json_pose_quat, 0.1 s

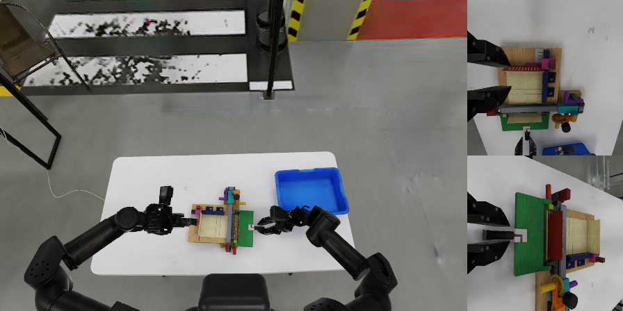R 403 -122 49, 1 68 -73, 100 -3 -1, 24. L 390 177 166, 20 -37 -91, -4 -93 37, 32. Camera 55 -30 1339, 49 2 -87, 1 -100 -2
{"right": {"position": [0.403, -0.122, 0.049], "rotation": [0.260, -0.668, -0.647, -0.258], "gripper": 0.024}, "left": {"position": [0.390, 0.177, 0.166], "rotation": [0.189, 0.977, 0.000, 0.101], "gripper": 0.032}}

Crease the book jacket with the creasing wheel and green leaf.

{"right": {"position": [0.405, -0.138, 0.067], "rotation": [0.258, -0.669, -0.647, -0.259]}, "left": {"position": [0.389, 0.177, 0.166], "gripper": 0.033}}
